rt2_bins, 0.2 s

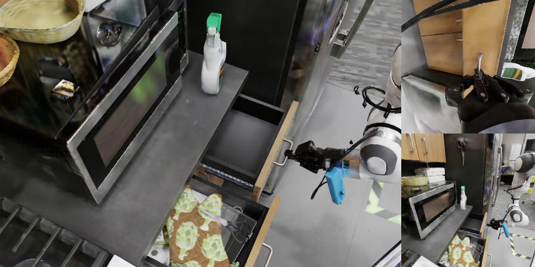R 469 -161 -94, 81 42 -41, 37 17 91, 11. Camera 144 437 964, 44 -34 -83, -61 -79 0

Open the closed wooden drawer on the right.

0 123 125 128 128 128 128 255
